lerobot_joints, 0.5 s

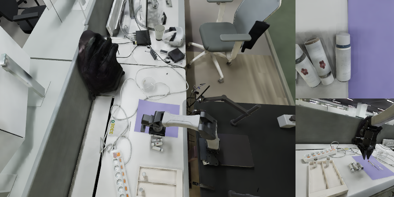R joints -13 116 90 -66 0 -7, 322 -77 110, -2 1 -100, -10 -100 -1, 32. Camera 415 208 1155, 2 -45 -89, -100 -6 0
{"j1.pos": -12.7, "j2.pos": 115.6, "j3.pos": 90.0, "j4.pos": -65.9, "j5.pos": -0.3, "j6.pos": -7.1, "grip.pos": 44}

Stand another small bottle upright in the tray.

{"j1.pos": -11.4, "j2.pos": 135.7, "j3.pos": 111.6, "j4.pos": -75.7, "j5.pos": 0.4, "j6.pos": -6.2, "grip.pos": 44}
